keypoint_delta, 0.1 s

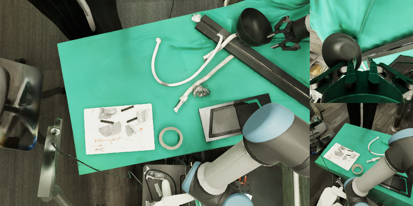R 461 1090 357, -48 87 -7, 36 13 -92, 34. Camera 1218, -1 99 10, 100 1 0

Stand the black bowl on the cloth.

R487517499502501505505502496
